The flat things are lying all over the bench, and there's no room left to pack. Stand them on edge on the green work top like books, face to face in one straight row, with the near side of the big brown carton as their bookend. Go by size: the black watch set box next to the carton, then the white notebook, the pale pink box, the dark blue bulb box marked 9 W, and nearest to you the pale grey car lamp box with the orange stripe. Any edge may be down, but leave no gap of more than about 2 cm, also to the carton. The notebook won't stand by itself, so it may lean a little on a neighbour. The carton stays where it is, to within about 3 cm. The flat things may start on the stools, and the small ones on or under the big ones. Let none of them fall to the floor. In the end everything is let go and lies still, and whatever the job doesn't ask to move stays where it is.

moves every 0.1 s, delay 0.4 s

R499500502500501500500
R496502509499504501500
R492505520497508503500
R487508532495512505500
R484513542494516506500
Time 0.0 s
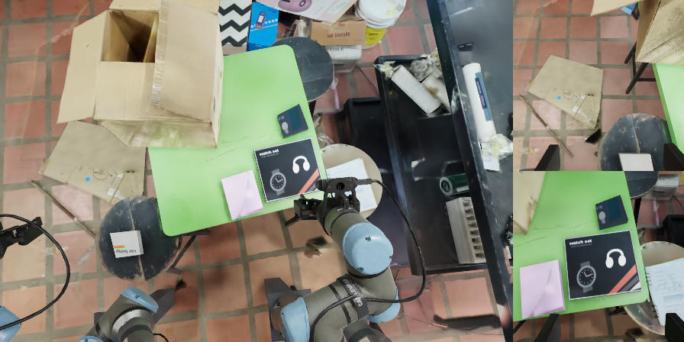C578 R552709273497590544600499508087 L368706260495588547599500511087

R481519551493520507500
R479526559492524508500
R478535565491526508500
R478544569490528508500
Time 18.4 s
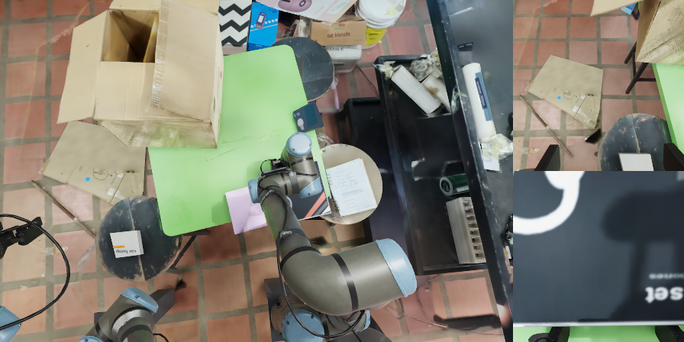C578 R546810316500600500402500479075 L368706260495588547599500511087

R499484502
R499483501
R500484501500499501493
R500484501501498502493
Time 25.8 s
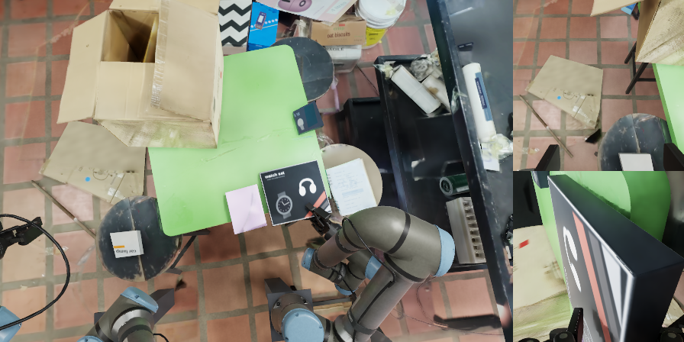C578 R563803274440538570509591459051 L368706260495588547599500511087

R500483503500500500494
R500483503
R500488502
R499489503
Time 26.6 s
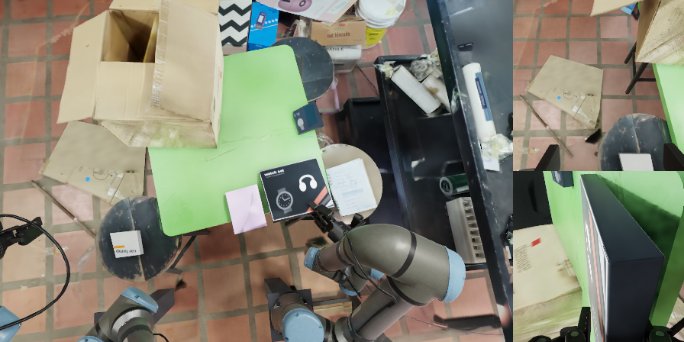C578 R563792275440538570509591459039 L368706260495588547599500511087

R500495502500500500467
R500499500500500500467
R500499500500500500468
R500500500500500500473
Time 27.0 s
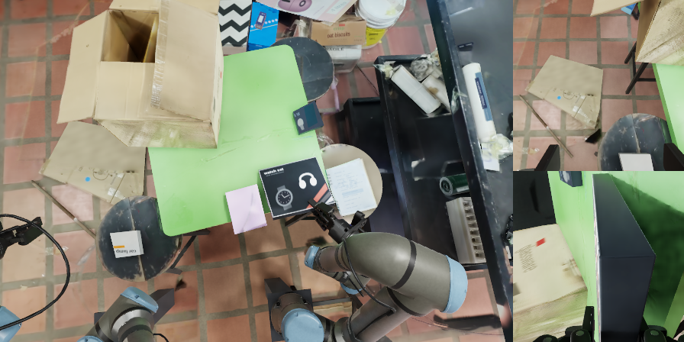C578 R563787277440538570509591459033 L368706260495588547599500511087

R500500500500500500473
R500500500500500500473
hold
hold
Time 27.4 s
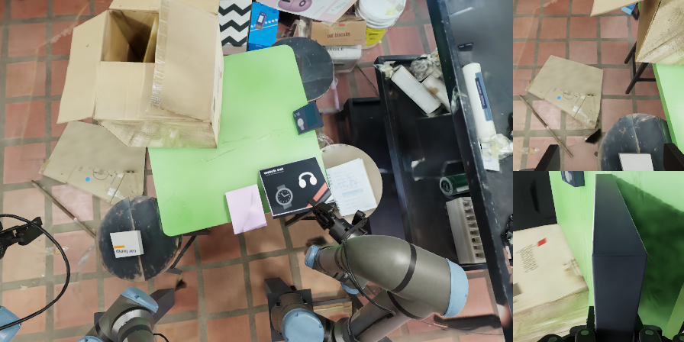C578 R563786277440538570509591458027 L368706260495588547599500511087

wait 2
R500494500
R500488500
R499483500
R499484499500500499490
R498484498499500498490
R497484497498500497490
R497483497498500498490
R497484498498500498490
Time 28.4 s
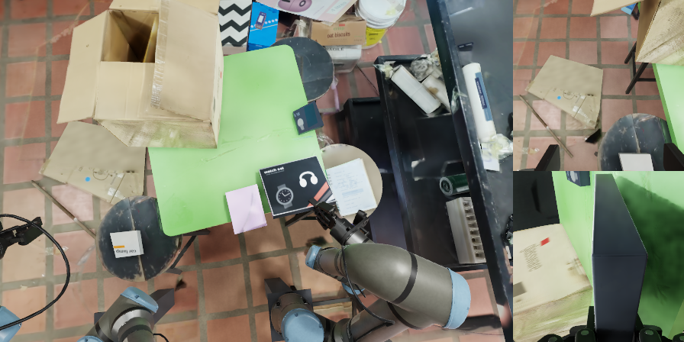C578 R563783277440538570509590458027 L368706260495588547599500511087

R498489499
R498489499499500498490
R498488498499500498490
R497484497499500497490
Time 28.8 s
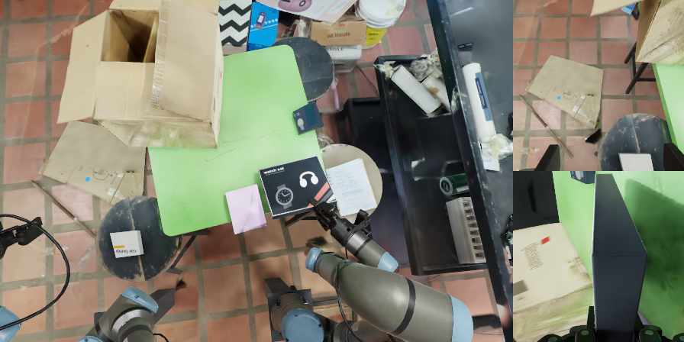C578 R562777276441541569511589456027 L368706260495588547599500511087

R497484497498500498490
R498490498
R498489499499500499490
R498489499499500498490
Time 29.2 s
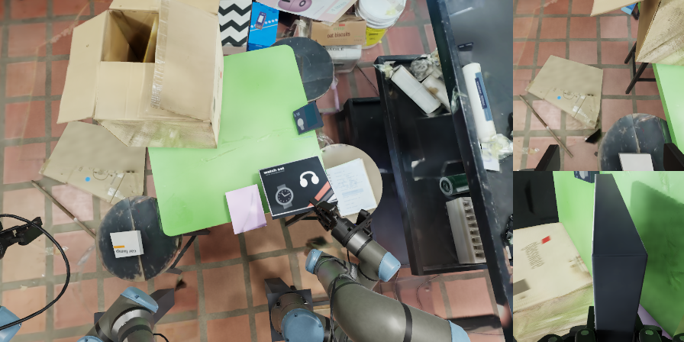C578 R561772276442544568513588454027 L368706260495588547599500511087

R498489499
R498489499499500498490
R498488499499500498490
R497483498499500497490
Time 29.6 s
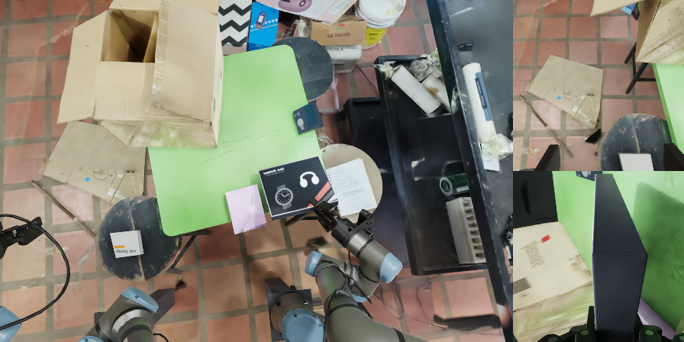C578 R560768275443546567514587452027 L368706260495588547599500511087

R498483498498500497490
R498489499
R500494500
hold
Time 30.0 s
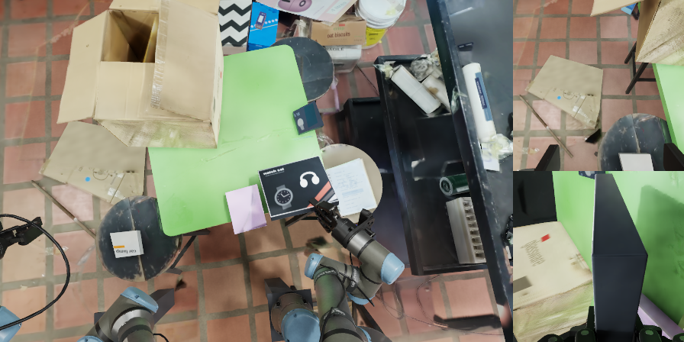C578 R559764274444549567516585451027 L368706260495588547599500511087

hold
hold
hold
R498500502
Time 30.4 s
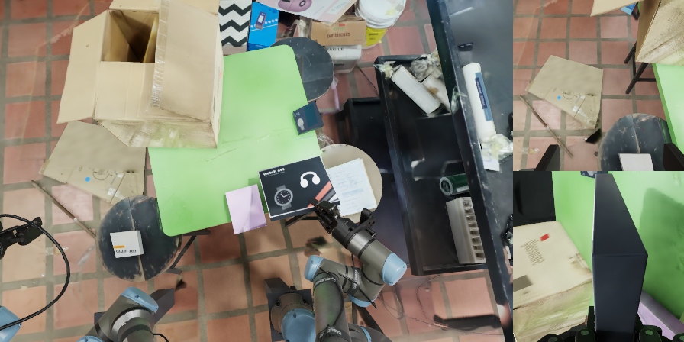C578 R559760274445552566518584449027 L368706260495588547599500511087

R493502507497500501490
R485504515494501502490
R475506523490501502490
R465508529487501502490
R455508533485501502490
R446508535484502502490
R436507535484503501490
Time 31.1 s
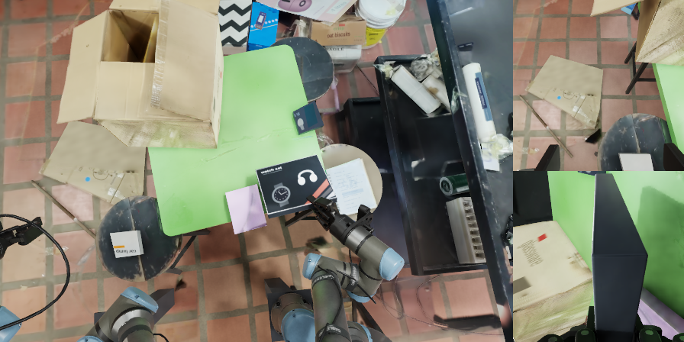C578 R556761277445553564517582446027 L368706260495588547599500511087

R428506532485504500490
R421504527485505500490
R415501521487506500490
R411498515488506499490
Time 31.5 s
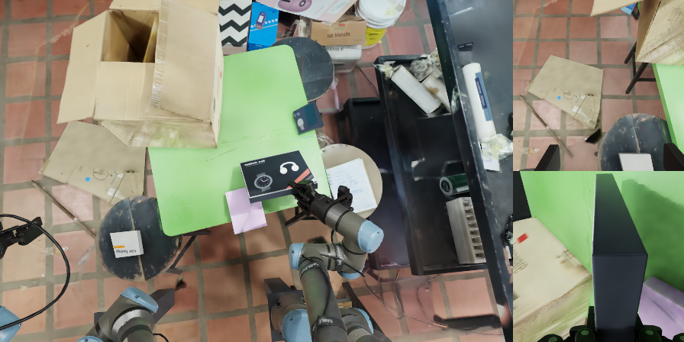C578 R542763288444561556514573433027 L368706260495588547599500511087

R410497508490506499490
R414495502492506500490
R420495496493506501490
R429494491495505501490
